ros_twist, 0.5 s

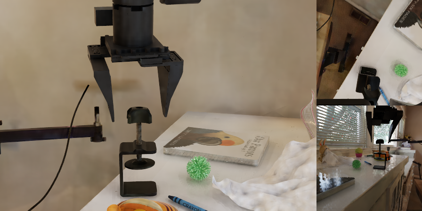R 391 91 127, -2 22 -98, 97 24 3, 74. Camera 421 -465 253, 0 98 -21, 100 0 0

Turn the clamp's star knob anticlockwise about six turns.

twist: {linear: {x: -0.009, y: 0.000, z: 0.001}, angular: {x: -0.01, y: 0.12, z: -1.57}}
gripper: {position: 0.072}
